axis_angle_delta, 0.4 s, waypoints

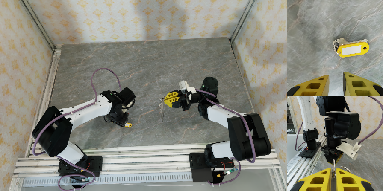R 216 -99 218, -11 99 0, 99 11 -3, 3. L 189 122 56, 3 -1 -100, -44 -90 -1, 15. Camera -170 -3 975, 48 0 -88, -3 -100 -2

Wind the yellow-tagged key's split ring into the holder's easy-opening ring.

right position: 0.0 0.0 0.0; rotation: -0.09 0.68 0.73 0.1; gripper: 0.0
left position: 1.0 -0.6 0.1; rotation: -0.20 -0.36 0.91 21.5; gripper: 1.5
